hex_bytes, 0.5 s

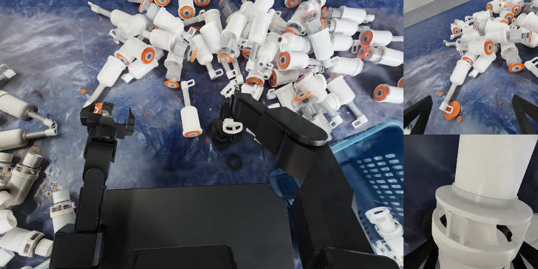R 175 901 306, 0 100 -10, 100 -1 -10, 80. L -246 669 263, -4 39 92, 96 29 -8, 99. Camera 955, 5 96 26, 100 -5 0

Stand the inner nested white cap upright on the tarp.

6A77CD7817FD80080439680080080080080080001B
